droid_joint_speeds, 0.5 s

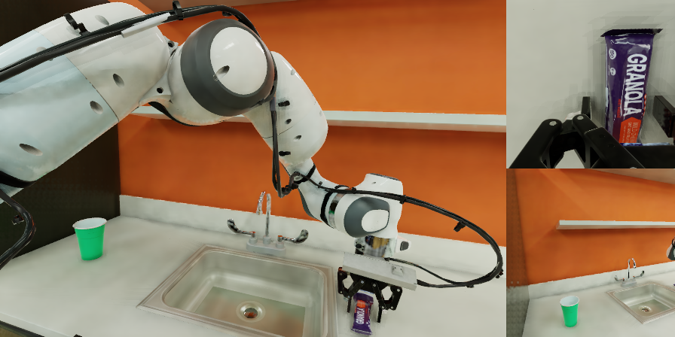R joints -37 49 -8 -88 10 136 -44, 505 -480 123, -1 2 -100, 13 99 2, 64. Camera -100 -353 560, 95 27 -16, 28 -96 4

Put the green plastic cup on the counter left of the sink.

[0.11, -0.30, -0.05, -0.13, -0.02, -0.29, 0.22, 0.00]
